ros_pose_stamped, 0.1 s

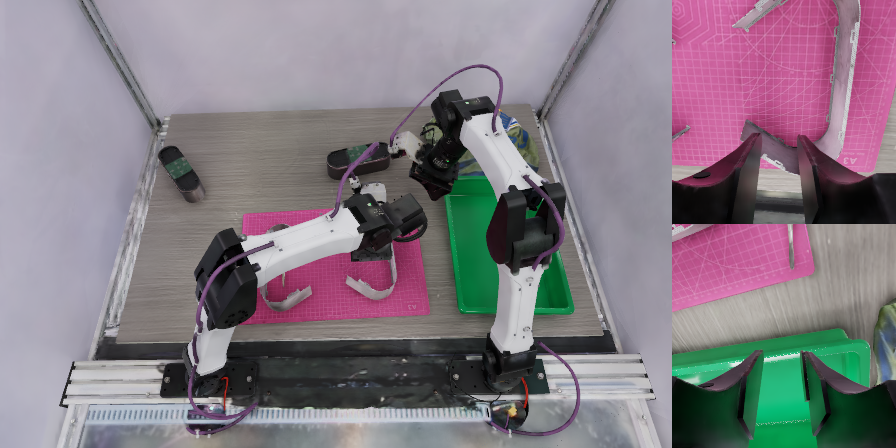R 400 -200 129, 3 32 -95, 97 -25 -5, 34. L 245 -37 120, 48 5 -87, 6 -100 -2, 29. Camera -164 7 962, 49 2 -87, 0 -100 -3
right_pose: {position: {x: 0.4001, y: -0.1999, z: 0.1287}, orientation: {x: -0.781, y: -0.603, z: -0.110, w: 0.117}}
right_gripper: {position: 0.0342}
left_pose: {position: {x: 0.2453, y: -0.0373, z: 0.1196}, orientation: {x: -0.968, y: -0.028, z: -0.250, w: 0.019}}
left_gripper: {position: 0.0292}

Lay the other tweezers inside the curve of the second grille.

right_pose: {position: {x: 0.4109, y: -0.1707, z: 0.1304}, orientation: {x: -0.782, y: -0.607, z: -0.109, w: 0.091}}
right_gripper: {position: 0.0344}
left_pose: {position: {x: 0.2462, y: -0.0039, z: 0.1338}, orientation: {x: -0.967, y: -0.019, z: -0.252, w: 0.013}}
